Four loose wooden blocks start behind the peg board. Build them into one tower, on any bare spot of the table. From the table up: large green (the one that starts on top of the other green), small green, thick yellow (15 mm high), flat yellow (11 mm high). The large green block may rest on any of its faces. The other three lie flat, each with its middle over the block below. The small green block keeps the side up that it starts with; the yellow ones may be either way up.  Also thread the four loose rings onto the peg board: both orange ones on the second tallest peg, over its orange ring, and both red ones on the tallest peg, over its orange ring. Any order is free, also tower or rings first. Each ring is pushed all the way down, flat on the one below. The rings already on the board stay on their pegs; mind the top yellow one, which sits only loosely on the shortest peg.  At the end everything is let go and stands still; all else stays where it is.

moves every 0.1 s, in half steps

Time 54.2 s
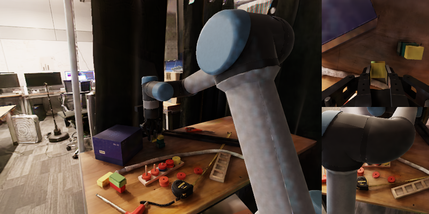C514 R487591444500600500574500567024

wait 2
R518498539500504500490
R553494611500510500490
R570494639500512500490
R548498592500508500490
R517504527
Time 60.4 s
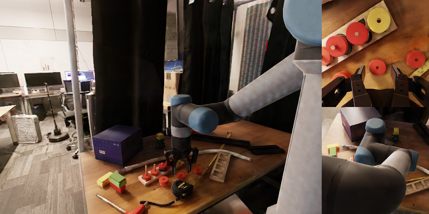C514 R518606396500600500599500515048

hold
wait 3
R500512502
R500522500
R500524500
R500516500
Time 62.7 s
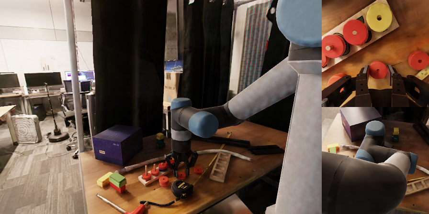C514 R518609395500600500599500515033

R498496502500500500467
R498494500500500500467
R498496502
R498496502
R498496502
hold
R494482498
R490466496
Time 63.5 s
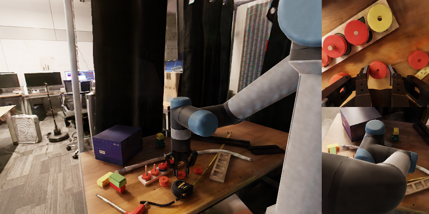C514 R517607395501600499599500515033

R477446487502510502490
R467440480502518502490
R445430469500526500490
R434426463500526500490
R424424456500526500490
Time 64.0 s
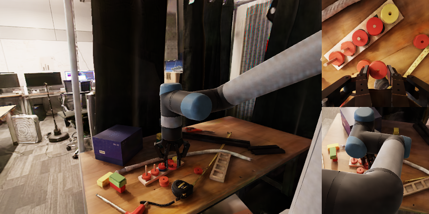C514 R507592389500600500600500499033

R424428456500524500490
R430438459500524500490
R436446463500526500490
R451462472500526500490
R459468478500526500490
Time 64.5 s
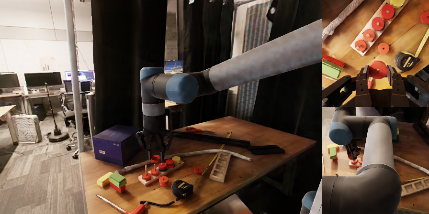C514 R493579381500600500598500479033

R479486487500516500490
R490494494500506500490
hold
hold
R481530527
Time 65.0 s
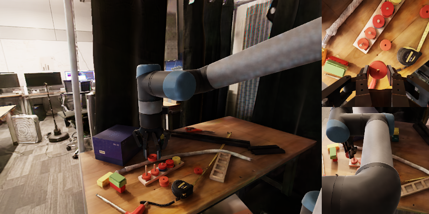C514 R490578380500600500597500474033

R450588576
R442612595
R465576562
R491524520
hold
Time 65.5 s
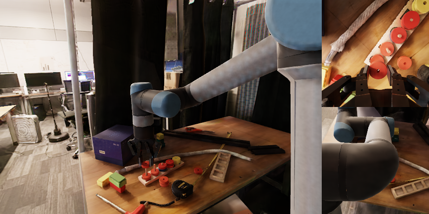C514 R483593392500600500597500474033

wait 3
R500504500
R500506500
R500508500
R502508498
R504508498
R502508496
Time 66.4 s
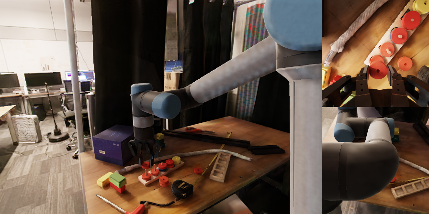C514 R483594393500600500597500474033

R500508496
R500508498
R502508500
R502508498
R502506498
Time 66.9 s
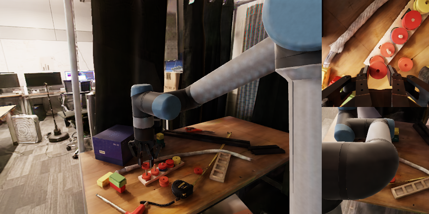C514 R483595393500600500597500474033

R500506498
R500506498
R500506498
R500506498
R500500500
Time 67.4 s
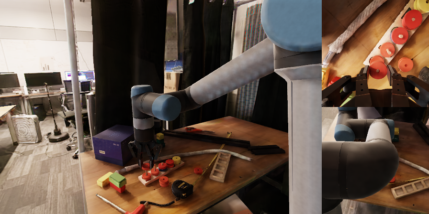C514 R483595393500600500597500474033

hold
hold
hold
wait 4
R500512500
R500524500
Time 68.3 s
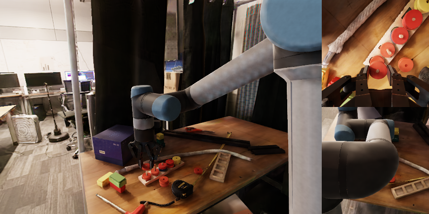C514 R483596393500600500597500474033

R500526500
R500526500
R500530498
R502528498
R502522498
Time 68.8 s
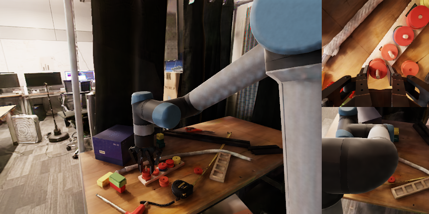C514 R483601393500600500597500474033

R502514498
R502512498
R502506498500500500514
R502506498500500500513
R502504498500500500513
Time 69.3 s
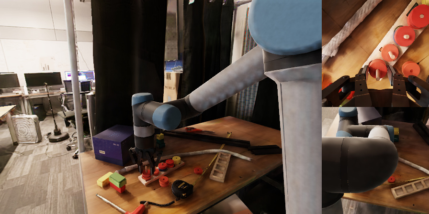C514 R483603393500600501597501474037

R502504498498500500509
hold
hold
hold
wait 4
R502476498
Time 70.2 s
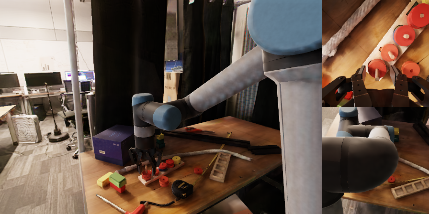C514 R483603393500600500597500474046

R504452498
R520420493502484500500
R537402490502466500500
R545410486502454500500
R541430488500454500500
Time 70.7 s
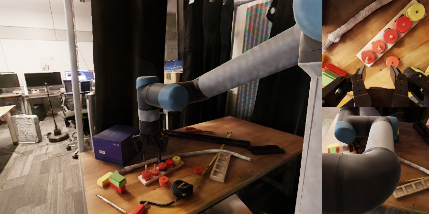C514 R490587390500600500600500494046

R524464493502472500500
R510480498502488500500
R500494502
R500494502
R500496500
R500496500
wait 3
R508526498500490502500
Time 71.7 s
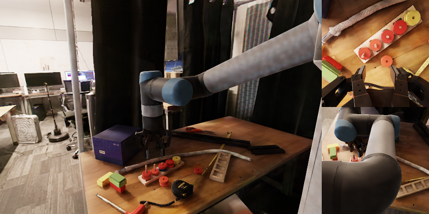C514 R492584389500600500600500504046

R528582493500470502500
R549630484498454500500
R547620480498456498500
R529566487498476500500
R508520496500494500500
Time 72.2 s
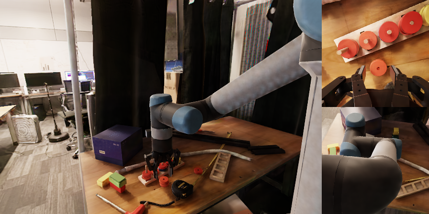C514 R499603387500600500596500529046

R502504500
R502504498
R502504498
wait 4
R500512500500508500500
R500522498500516500500
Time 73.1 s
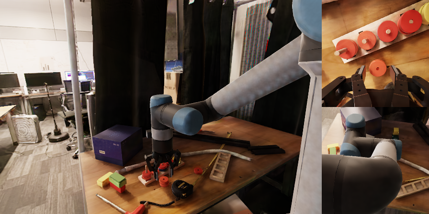C514 R500604387500600500597500526046

R500522498500514500500
R500514498
R500506498
hold
hold
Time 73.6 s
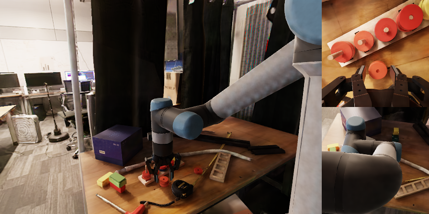C514 R500607386500600500598500521046

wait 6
R500498500500500500495
R500498500500500500495
R500498500500500500460
R498496502500500500460
R498496502500500500460
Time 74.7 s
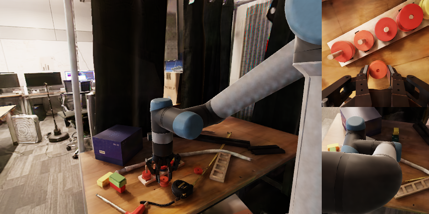C514 R500607386500600500598500521033

R500498502500500500467
R500500500500500500467
R500500500500500500467
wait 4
R500492502
R500484502
R498474504500514500490
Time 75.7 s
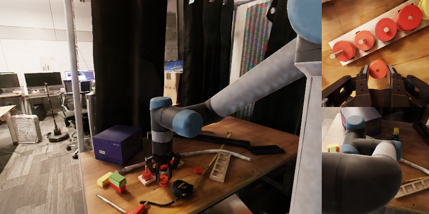C514 R500605386500600500598500520033

R496468506500530500490
R494460510500540500490
R493454512502540502490
R491452514502540502490
R489452516502542500490
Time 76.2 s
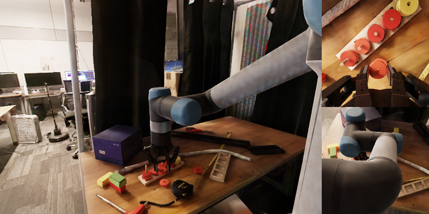C514 R498596388500600500600500491033

R489456516500542500490
R491462514500540500490
R494470510500540502490
R494476510502540500490
R496484506502526500490
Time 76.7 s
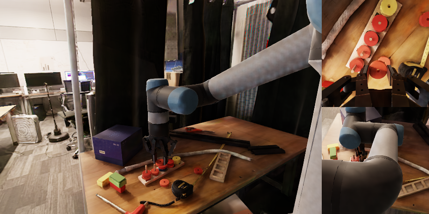C514 R497590391500600500592500460033

R498492504500510500490
hold
hold
hold
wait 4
R487514517
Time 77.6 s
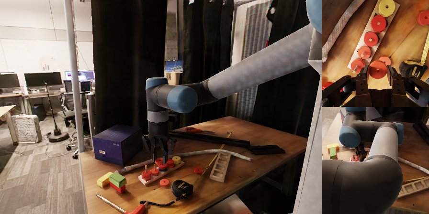C514 R496589391500600500591500459033

R466544546
R457558558
R472540537
R489514512
hold
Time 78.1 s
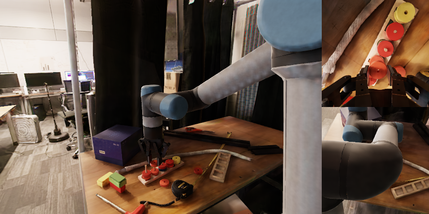C514 R491596399500600500591500459033

hold
R500504498
R500504498
hold
R500504498
hold
R500504498
R500506498
R500506496
R500506496
R502506496
R502504496
R502504494
R502504494
R502504494
R502504496
R502504496
R502504496
R502504496
R502504496
R502504496
R502502496
R500500500
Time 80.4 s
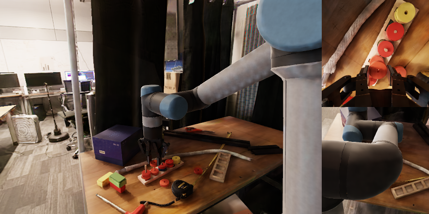C514 R491596399500600500591500459033

hold
hold
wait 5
R502500498
R502502494
R502504494
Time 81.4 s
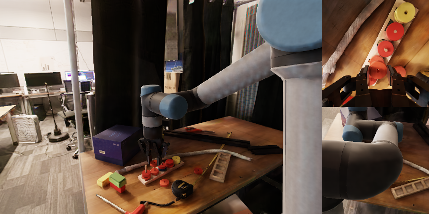C514 R491596399500600500591500459033

R500502494
R502502496
R504500496
R504500496
R504500496
R502500498
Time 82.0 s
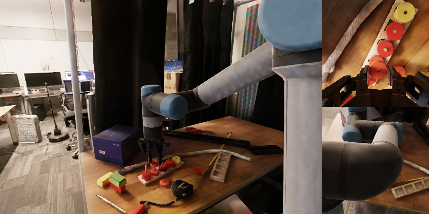C514 R491596398500600500591500459033

R502500500
hold
R500500502
R498500502
hold
R496500502
R496500500
R498500498
hold
R500500498
R502498498
R502498500
R500500502
hold
R496502504
R498502502
hold
R498500502
hold
R500500500
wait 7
R498500502
R496500504
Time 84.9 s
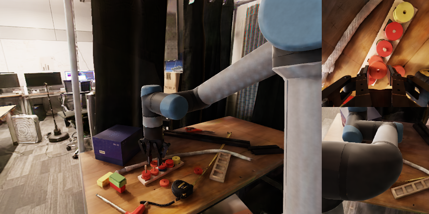C514 R491596398500600499591500459033

R496500502
R498500498
R500500496
R502498496
R504498498
R506498498
R504500500
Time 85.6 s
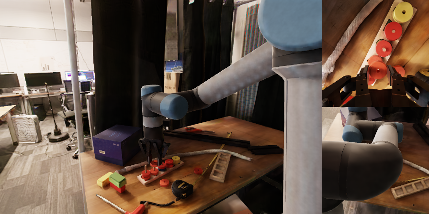C514 R491596398500600499591500459033

R502500502
R498500504
R498500506
R496500504
R496498502
R496498500
R496498498
R496500496
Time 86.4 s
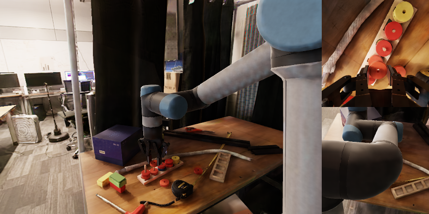C514 R490596399500600499591500459033

R498502496
R500504496
R502502496
R504500496
R506500494
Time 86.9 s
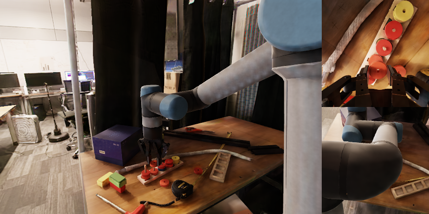C514 R490596398500600500591500459033

R504500496
R504500498
R502500502
hold
R500500504
R498500504
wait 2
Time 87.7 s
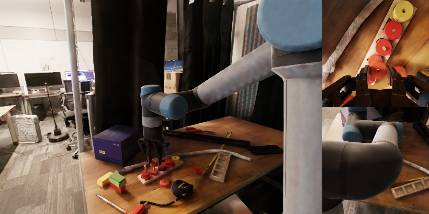C514 R491596399500600500591500459033

R500498500
R500498500
R500500500
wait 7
R500490500
R500480500
R498478494
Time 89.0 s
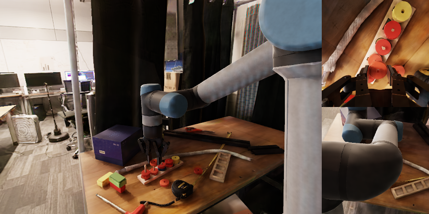C514 R491595398500600499591499459033

R494484490
R493490486
R493490488
R495490488
R495490488
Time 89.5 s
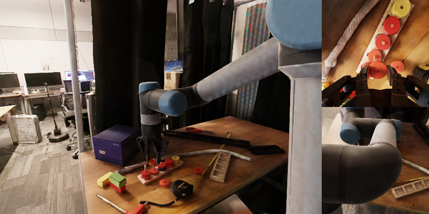C514 R490593396500600499591499459033

R494490490
R494492490
R496492492
R496492492
R496492492
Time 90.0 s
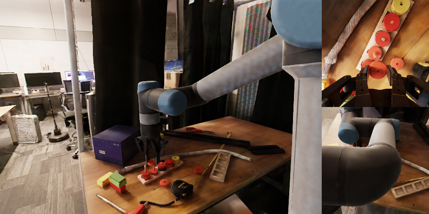C514 R489592394500600499591499459033

R496492492
R496492492
R496492494
R496494494
R496494494
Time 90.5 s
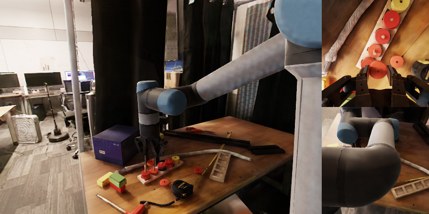C514 R488592393500600499591499459033

R496492494
R496492494
R496492494
R496492494
R496492494
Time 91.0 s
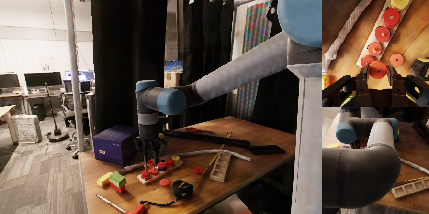C514 R488591392500600499591499459033

R496492494
R496494496
R498494498
R498494498
R498494498
R498496500
hold
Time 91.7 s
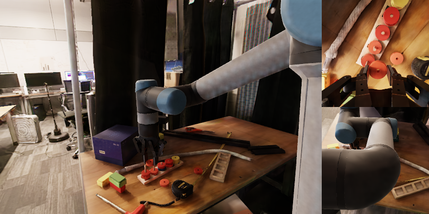C514 R487591391500600499591500459033

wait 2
R505512516
R514536549
R517548561
R512536541
R505516512
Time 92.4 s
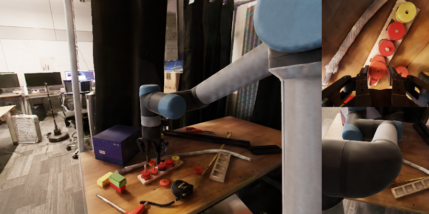C514 R489596400500600500591500459033

R504506500
R504506500
R502504500
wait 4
R502504498
R502506498
R502506498
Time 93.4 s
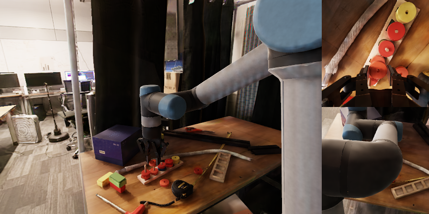C514 R489596400500600500591500459033

R500504498
R502504498
R504504498
R504502496
R502502494
R502502496
hold
hold
hold
hold
hold
R502500498
hold
R500500500
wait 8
R500500498
R500500496
R500500496
R502500496
R502500496
R504500496
hold
R502500500
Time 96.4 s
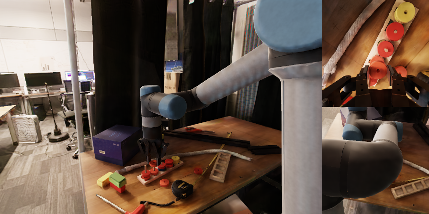C514 R490597399500600499591500459033

R500502502
hold
R498504502
R498504502
R498506502
R498504500
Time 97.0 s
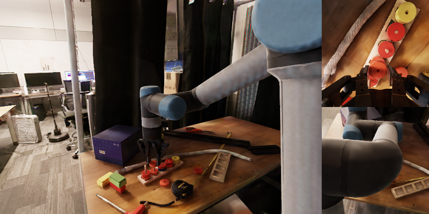C514 R490597400500600499591500459033

R498506498
R498506496
R500506496
R502506496
R502504498
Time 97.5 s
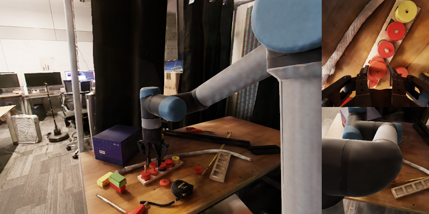C514 R490598399500600499591500459033

R502504500
R500502502
R500502504
R498504504
R498502504
R498502502
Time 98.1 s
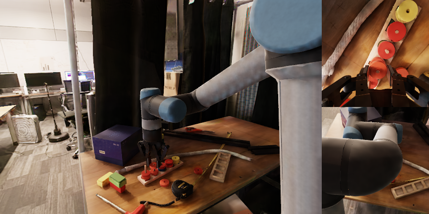C514 R490599399500600499591499459033

R498502502
hold
R500500500
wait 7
R500508500
R500516500
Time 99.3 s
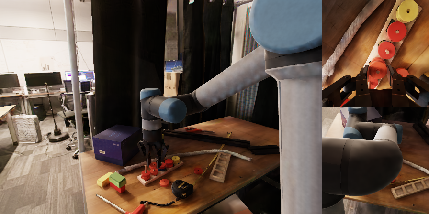C514 R490600399500600500591500459033

R500520500
R500518500
R500516500
R500516500
R500512498
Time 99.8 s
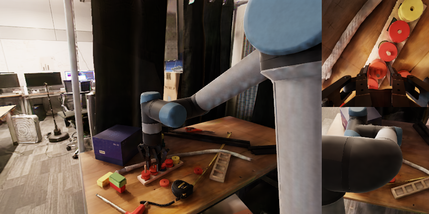C514 R490603400500600500591500459033

R500508498
R500504498498500500514
R500504500498500500513
R500504500500500500513
R500502502500500500509
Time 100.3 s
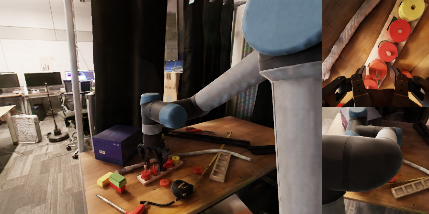C514 R490604399500600499591500459046

hold
hold
hold
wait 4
R502478496
R506456494
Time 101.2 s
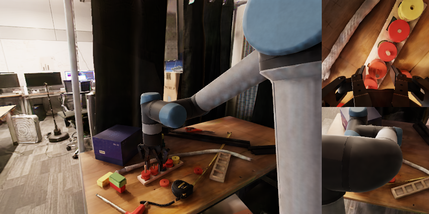C514 R490602399500600499591500459046

R519428477500484500500
R530416463500466500500
R534426456502454500500
R532446459502454500500
R521474475500472500500
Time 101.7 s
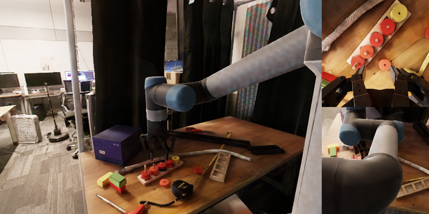C514 R496588392500600500599500484046

R511488486500488500500
R502500496
hold
hold
hold
R504526494500492500500
